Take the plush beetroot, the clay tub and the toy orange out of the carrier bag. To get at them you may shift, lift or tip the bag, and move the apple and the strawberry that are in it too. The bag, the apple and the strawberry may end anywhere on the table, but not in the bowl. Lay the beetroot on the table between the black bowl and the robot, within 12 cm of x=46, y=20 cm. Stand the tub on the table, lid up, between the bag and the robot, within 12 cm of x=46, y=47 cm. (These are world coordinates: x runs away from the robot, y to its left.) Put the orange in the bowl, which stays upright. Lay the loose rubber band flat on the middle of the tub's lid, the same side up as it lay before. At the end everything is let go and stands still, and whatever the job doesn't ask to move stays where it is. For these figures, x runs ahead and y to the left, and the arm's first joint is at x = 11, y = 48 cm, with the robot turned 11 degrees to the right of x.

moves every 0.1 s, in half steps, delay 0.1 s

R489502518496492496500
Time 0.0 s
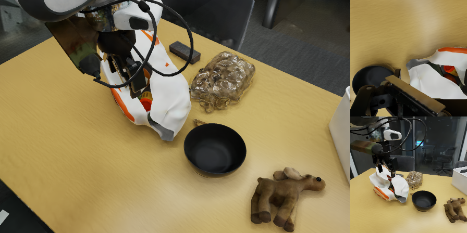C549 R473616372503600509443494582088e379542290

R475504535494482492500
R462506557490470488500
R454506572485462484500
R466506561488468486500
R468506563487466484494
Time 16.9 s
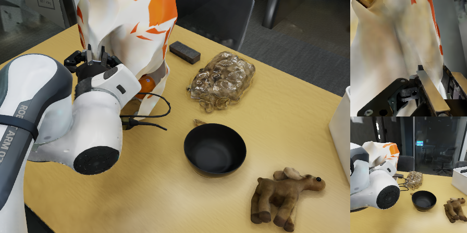C549 R453612401482509598405472485028e425596233

R523484521518500501490
R523486521518498501490
R521484517516498499490e538538513
R518486513514500500490e530530511
R514486512512500498490
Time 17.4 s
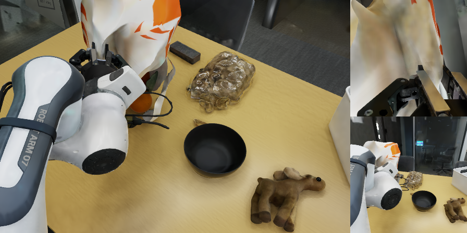C549 R454612403481505598406471484028e429600235

R512486510510500498490
R512486510510500498490
R510486510510500498490
R510486510508498498490
R508488506508498498490
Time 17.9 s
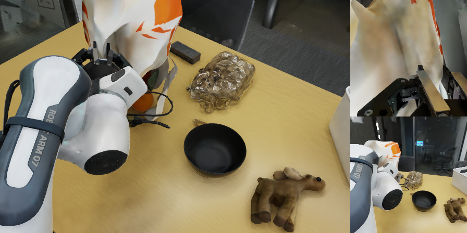C549 R455611404482503598406472483028e431601235

R506492504
R502494500
R498498496
R496500496
R496502496
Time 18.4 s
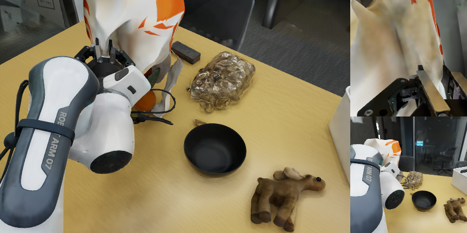C549 R457609405481500598405473482028e433603236

R496504496
R496504496
R496504496
R496504496
R496504496
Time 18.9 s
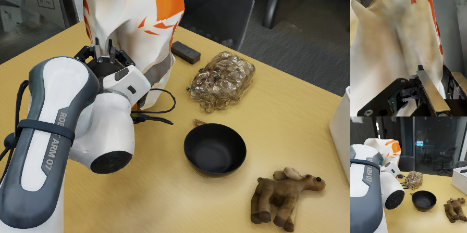C549 R456609405481499598405473482028e433603236

R496504498
R496504498
R496504500
R498504500
hold
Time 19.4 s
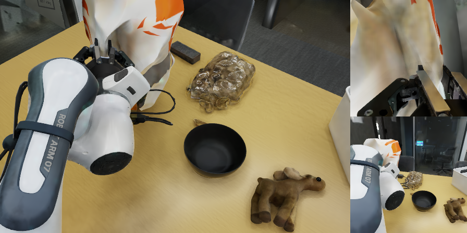C549 R456610404481499598406473481028e432603235

hold
hold
hold
hold
hold
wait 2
